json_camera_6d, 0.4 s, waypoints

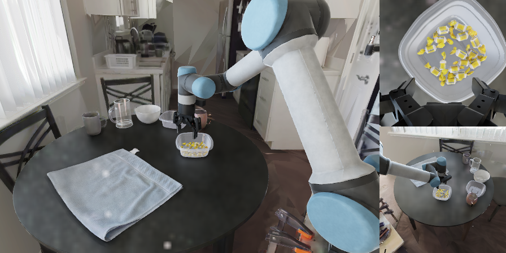R -14 36 1033, -1 91 41, 77 27 -57, 85. Camera 551, 1 -91 -41
{"arm": {"position": [-0.014, 0.036, 1.033], "rotation": [0.633, -0.311, 0.709, 0.774, 0.266, -0.574], "gripper": 0.085}}

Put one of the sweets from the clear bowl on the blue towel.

{"arm": {"position": [-0.008, 0.052, 1.049], "rotation": [0.660, -0.302, 0.688, 0.751, 0.278, -0.599], "gripper": 0.045}}
